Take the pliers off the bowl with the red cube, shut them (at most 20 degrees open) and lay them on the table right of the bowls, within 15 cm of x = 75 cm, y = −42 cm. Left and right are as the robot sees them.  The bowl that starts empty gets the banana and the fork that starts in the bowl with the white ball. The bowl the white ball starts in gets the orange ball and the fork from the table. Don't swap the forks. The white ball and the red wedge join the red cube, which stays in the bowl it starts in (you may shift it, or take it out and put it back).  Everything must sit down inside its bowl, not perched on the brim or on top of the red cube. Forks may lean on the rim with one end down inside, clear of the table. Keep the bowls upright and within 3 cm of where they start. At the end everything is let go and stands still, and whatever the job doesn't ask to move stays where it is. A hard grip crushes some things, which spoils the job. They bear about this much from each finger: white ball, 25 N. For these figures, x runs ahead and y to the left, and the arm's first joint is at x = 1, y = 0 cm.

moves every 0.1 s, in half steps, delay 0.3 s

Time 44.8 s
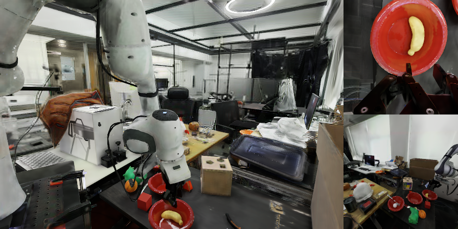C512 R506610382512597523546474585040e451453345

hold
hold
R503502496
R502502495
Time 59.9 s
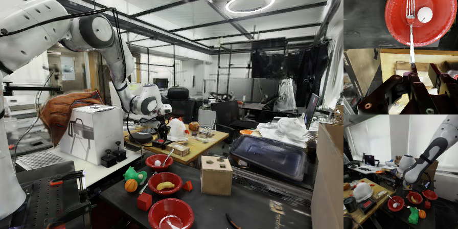C512 R489592497519594529421497561026e425464403

R512522509
R512520509
R509512509
R507504508
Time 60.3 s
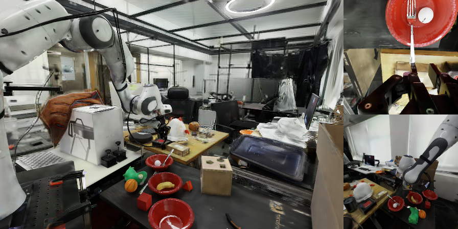C512 R489593497519594528421498561026e425465403

R503498505
R501494502
R499494498
R496496497
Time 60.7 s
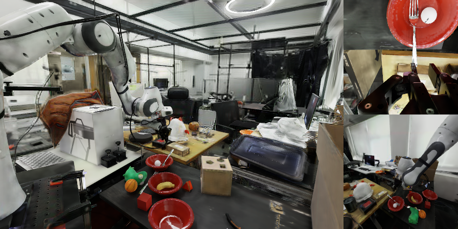C512 R491596498520594527421500561026e426468404

R495498496
R495498496
R497498495
R497498495
R497498495
R497498495
R509518513500498500500
R520540532500496500500
R530554547500494500500
R538574561502492499500
R543586570502490499500
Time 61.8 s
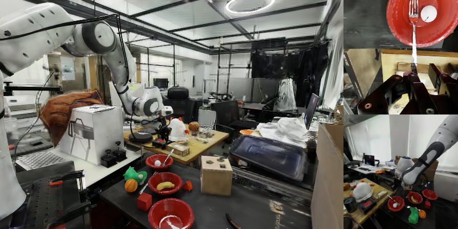C512 R491596499520594527421500561026e426469405

R542586568504488498500
R542592568504488500500
R543594566504490500500
R540580556505492502500
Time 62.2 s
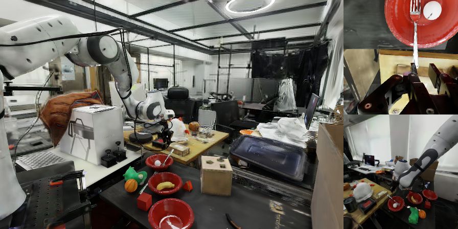C512 R494603504520595525420501560026e428478407

R539580551507494501500
R537578546507494501500
R531574536507496501500
R525570525509496500500
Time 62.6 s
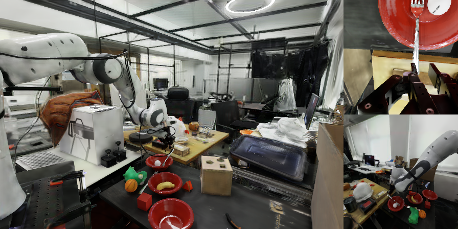C512 R497615510519595525418502557026e429495410

R521550518509496500500
R518532513507496501500
R517514511507496501500
R516504509505498502500
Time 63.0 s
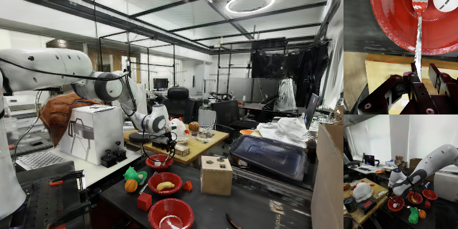C512 R499624513519595525418502557026e429509409

R513504507505498502500
R511506503505498502500
R510506501505498502474
R507506501503498501474
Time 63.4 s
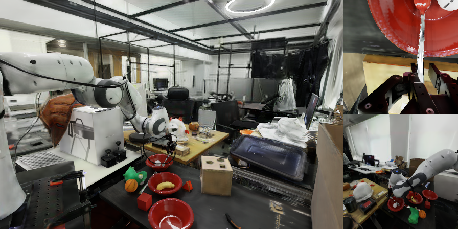C512 R500626514520595526418502557026e429515408

R504502503503498501478
R498500505502498499485
R496500505500500500486
R496500502500500500487
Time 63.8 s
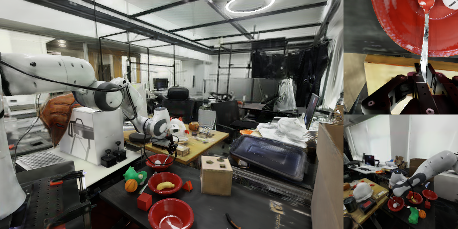C512 R501627514518594528417500556014e430517407

hold
hold
hold
hold
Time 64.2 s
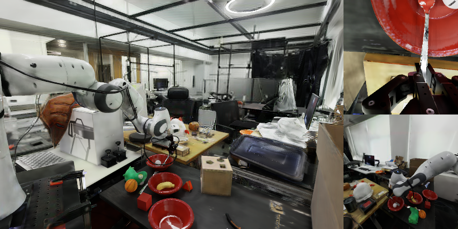C512 R501627514518594528417500555013e430517407

R498472492
R501444486
R510412481
R516388475
R519378435
R519380396
R512408384495500503490
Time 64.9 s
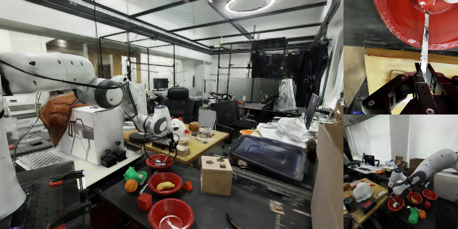C512 R502622515519594529417499555013e431512408

R499434389494500506490
R486456407494500506490
R480468429
R481474444
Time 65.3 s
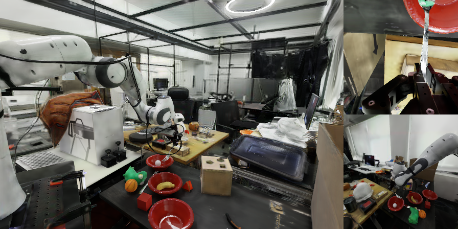C512 R509607508520594529417501556013e434494406

R486476453
R492476456
R496476459
R500474462
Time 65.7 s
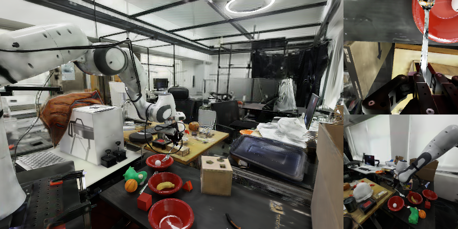C512 R508604500518595526417500556013e436485403

R499474464
R496476472
R494478476
R494480481
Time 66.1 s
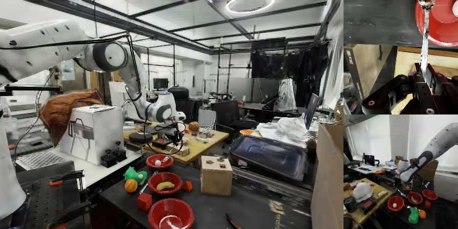C512 R508604497518595526417500556013e436482402

R495482482
R495482482
R495482482
R494486481
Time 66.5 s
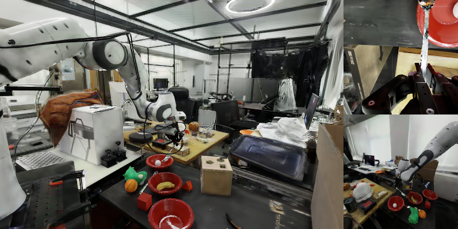C512 R508603496518595526417500556013e437480401

R492494481
R490504485
R493508490
R495510496
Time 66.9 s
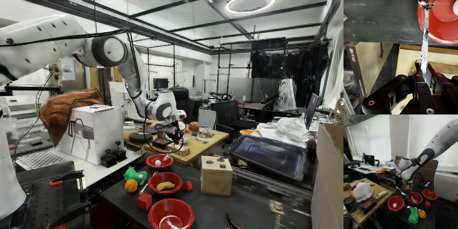C512 R509600495519594527417500556013e437478401

R498506501
R502504504
R506500506
R506500506
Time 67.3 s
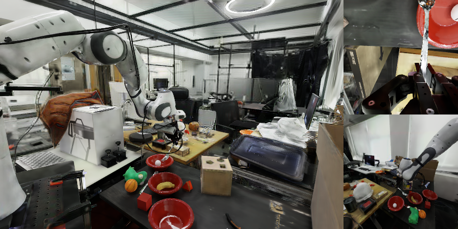C512 R507600493518595527417500556013e437476400

R506500506
R506500506
R506500506
R505502504
R504502503
R504504503
R503506501
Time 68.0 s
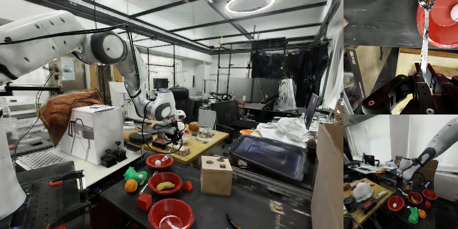C512 R507600493518595527417500556013e437476400

R501506502
R501506502
R501506502
R500504500
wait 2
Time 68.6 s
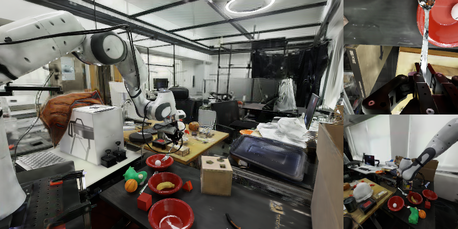C512 R508600493518595527417500556013e437476400

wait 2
R502506470
R504514441496500502490
R505520413
R503516414
R499510407498498501490
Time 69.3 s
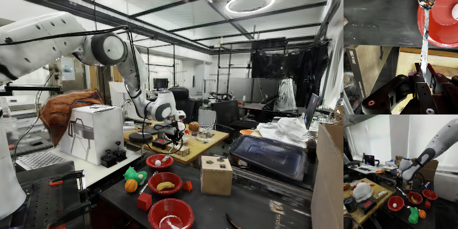C512 R508601493518595527417500556013e437477400

R493504404
R487500398499498503490
R484494413
R490492410497498504490
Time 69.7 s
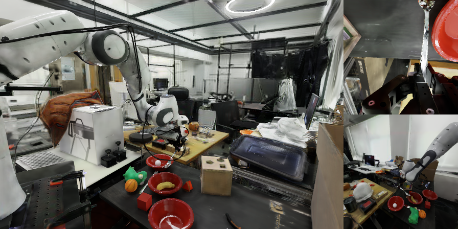C512 R512607480518595524418501557013e440476396

R496490409
R501488410499496503490
R500506434
R499526460
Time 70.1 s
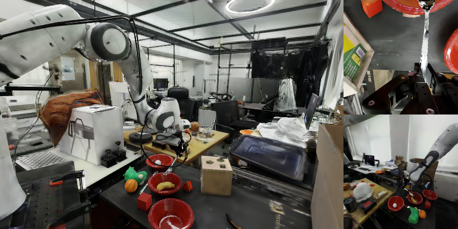C512 R513610470517596522418501557013e443474392

R491544480
R488554495
R490554499
R496548500
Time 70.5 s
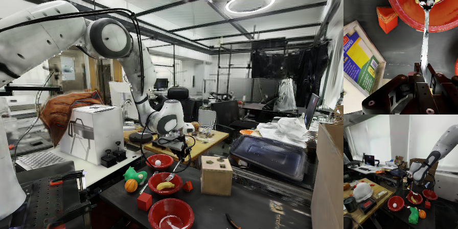C512 R515612460515597521418501557013e446473388

R500538500
R503530501
R504522500
R504518498
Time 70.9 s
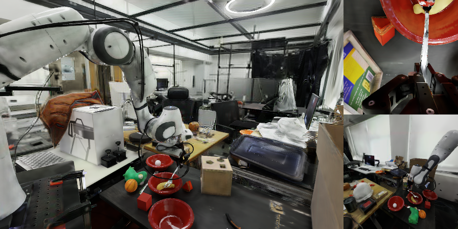C512 R513621459514597521417500556013e447478389

R504516498
R504516495
R504518495
R505512497
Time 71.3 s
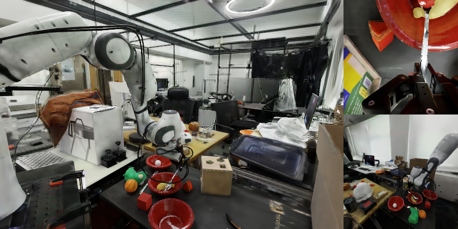C512 R512624458514597521417500556013e448481390

R506506499
R505502502
R505498502
R504498500
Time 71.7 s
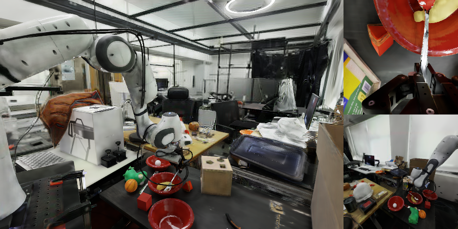C512 R512627458514597521417500556013e448482390

hold
hold
R496500500
R496500500
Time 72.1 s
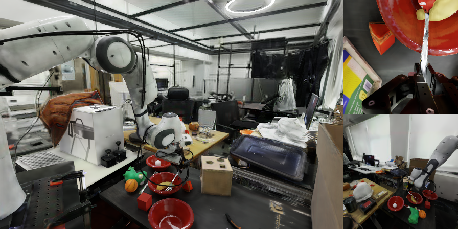C512 R513627458516596522417501556013e448483390

R496500500
R497500499
hold
hold
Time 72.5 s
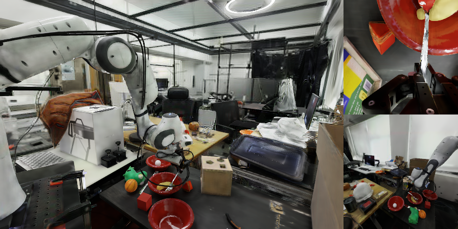C512 R513627458516596523417500556013e449483389

hold
R498500496498500501514
R498500496498500501507
R498500496498500501507
hold
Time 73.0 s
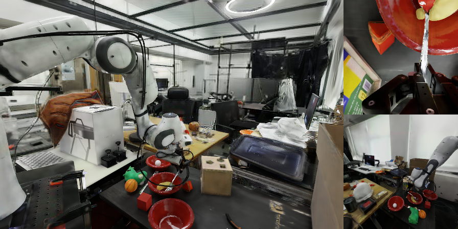C512 R513627458515596523417500556013e449483389

hold
hold
hold
hold
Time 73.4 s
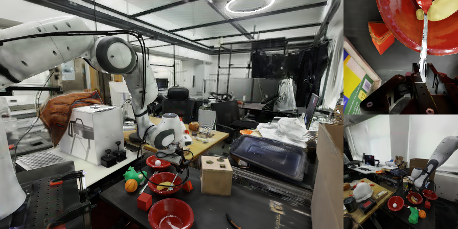C512 R513627458515596523417500556019e449482389

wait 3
R487472484
R475446470
R462422455
R452402442496498502500
R441418430495496503500
R429442420491494505500
R422466415489492506500
R441480437493492504500
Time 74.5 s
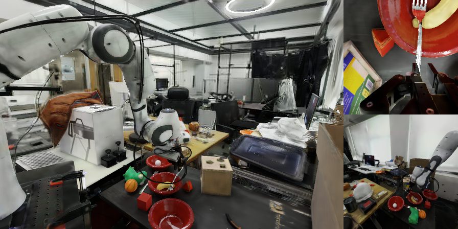C512 R509620453514597521417500555019e447475387

R444484439495492503540
R446484438494492501540
R442484431494492501540
R456482449496494500534
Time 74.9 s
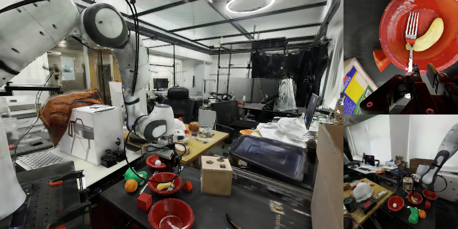C512 R499616443509598516415499552021e445464384

R455480447496494500525
R453478443496492500516
R446480434494492501508
R462480450496494497500
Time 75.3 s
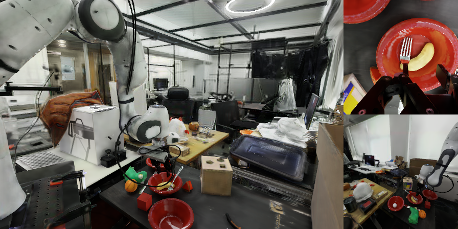C512 R491617434506599512413499549053e443460382

R461480449495494498500
R459480450495492498500
R456482449495492498500
R462480455496492497500
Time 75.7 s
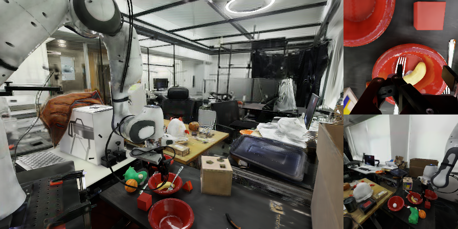C512 R483617425502600508411499546066e442456380

R468478463496494497500
R478476471496494497500
R483476477498494496500
R489478483498494496500
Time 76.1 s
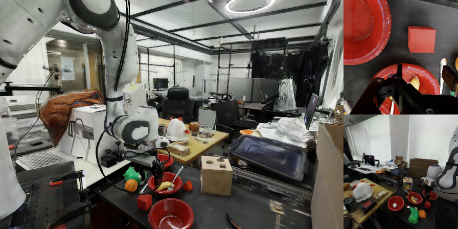C512 R476617416500600504410498543066e440453379

R492480486498496496500
R496480489
R497480490498496496500
R497480490
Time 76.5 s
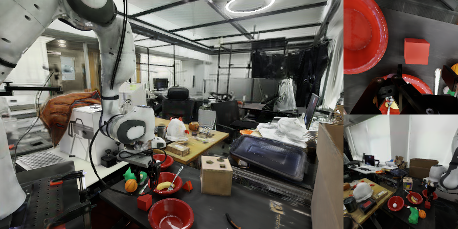C512 R472616412498600501409498541066e439451379

R498480492
R500482496
R505482502
R509484504
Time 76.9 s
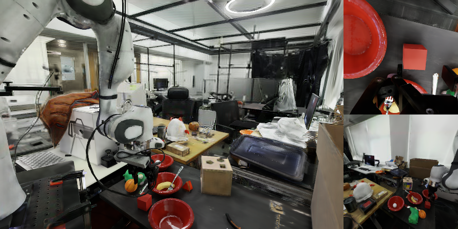C512 R469616409498600500409498541066e438450378

R511484508
R511484508
R511484508
R511486508
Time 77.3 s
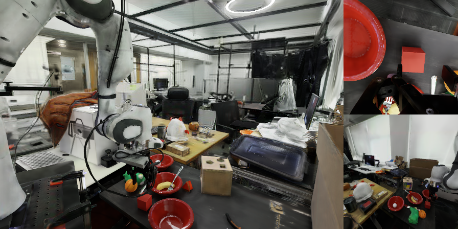C512 R468615408497600499409498540066e437449378

R507490505
R504496503
hold
hold
